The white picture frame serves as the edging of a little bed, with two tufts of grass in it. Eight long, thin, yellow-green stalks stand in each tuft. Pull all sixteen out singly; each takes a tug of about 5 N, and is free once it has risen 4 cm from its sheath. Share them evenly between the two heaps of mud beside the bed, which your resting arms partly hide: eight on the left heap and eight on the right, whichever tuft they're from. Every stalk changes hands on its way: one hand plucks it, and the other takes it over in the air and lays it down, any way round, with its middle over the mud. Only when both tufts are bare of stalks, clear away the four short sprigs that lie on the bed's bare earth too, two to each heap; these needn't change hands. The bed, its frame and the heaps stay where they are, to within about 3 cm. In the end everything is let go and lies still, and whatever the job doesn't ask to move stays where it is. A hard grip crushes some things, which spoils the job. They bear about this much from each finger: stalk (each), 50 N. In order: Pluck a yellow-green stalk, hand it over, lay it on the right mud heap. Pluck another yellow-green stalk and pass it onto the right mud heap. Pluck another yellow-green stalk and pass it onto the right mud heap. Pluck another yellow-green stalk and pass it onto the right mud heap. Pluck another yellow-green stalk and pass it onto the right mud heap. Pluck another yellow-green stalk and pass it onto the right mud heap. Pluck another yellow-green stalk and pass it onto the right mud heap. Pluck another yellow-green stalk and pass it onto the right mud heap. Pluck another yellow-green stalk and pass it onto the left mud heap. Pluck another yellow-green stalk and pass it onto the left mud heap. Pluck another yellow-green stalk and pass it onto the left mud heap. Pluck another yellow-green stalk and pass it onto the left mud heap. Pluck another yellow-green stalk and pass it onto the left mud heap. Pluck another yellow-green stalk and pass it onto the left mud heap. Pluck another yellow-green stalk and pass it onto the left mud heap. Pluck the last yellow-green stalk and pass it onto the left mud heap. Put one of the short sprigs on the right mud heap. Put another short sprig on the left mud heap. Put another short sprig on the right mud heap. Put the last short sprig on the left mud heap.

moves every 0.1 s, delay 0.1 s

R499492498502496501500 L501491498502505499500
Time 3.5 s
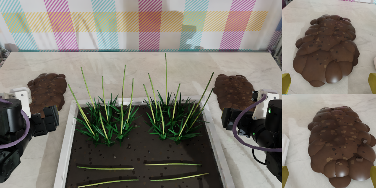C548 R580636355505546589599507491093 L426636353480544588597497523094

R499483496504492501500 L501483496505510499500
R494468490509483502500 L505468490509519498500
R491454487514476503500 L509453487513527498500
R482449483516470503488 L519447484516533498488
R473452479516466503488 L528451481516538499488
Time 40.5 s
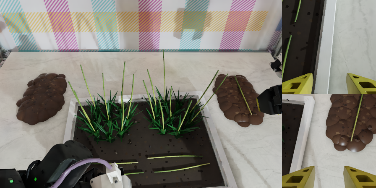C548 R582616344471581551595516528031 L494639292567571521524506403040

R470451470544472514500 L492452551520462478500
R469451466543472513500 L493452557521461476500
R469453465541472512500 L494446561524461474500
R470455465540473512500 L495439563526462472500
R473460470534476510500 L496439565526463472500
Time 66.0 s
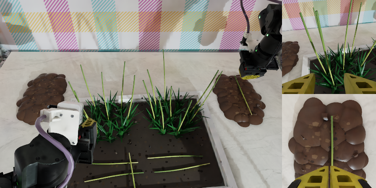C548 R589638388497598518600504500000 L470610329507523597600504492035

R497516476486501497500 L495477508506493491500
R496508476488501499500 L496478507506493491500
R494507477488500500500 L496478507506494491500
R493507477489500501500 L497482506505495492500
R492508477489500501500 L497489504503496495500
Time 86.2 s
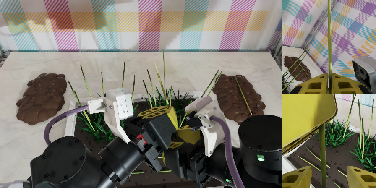C548 R517599307434540563572512568039 L519581312570482569549442435004

R499501499
hold
hold
hold
R501501500500500499491
R501501500500500499491
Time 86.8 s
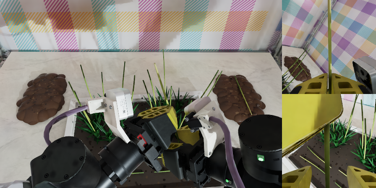C548 R517599307433540562571512569038 L519581312570482569549442435004

R501501500500500500482
R501501500500500500487
R500501500500500500493
hold
hold
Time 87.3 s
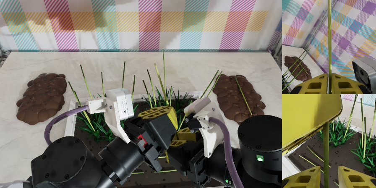C548 R517599307433541562571512569018 L519581312571482569549442435004

hold
R500498500500500500491
R500498500500500500491
R500498500500500500492
hold
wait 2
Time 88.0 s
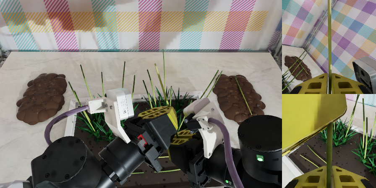C548 R517599307432541562571511570004 L519582313571482569549442435004

R501499501
hold
R501499501500501500496
hold
hold
hold
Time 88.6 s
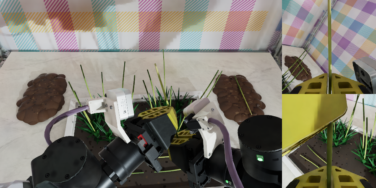C548 R517599307432541562571511570002 L519582313571482569549442435004

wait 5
R501498500 L500500500500500499523
R502498499 L500500500500500499523
R513498508497503499498 L494501496500497502526
R524497517494504497498 L489503493500495504512
R546493525490506495498 L475510494499490509507
R558492522486505493498 L465522496498485515500
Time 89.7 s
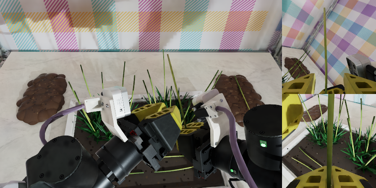C548 R526597316442544568580514559002 L516577312568480570549442435034

R565494515482502491498 L456539503496481522500
R564498507479499490498 L452549510495479527500
R561505505476496490498 L449555514495478529500
R558512505474495491498 L447557515495477530500
R553522510472496492498 L445557517494476531500
